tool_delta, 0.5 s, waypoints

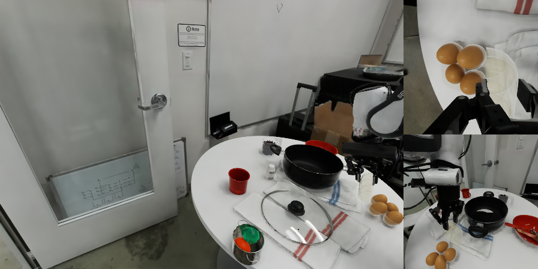R 621 483 570, 19 96 -21, -67 28 69, 36. Camera 612, 1 46 89, 100 -1 0

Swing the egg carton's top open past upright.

R497511512507499502469
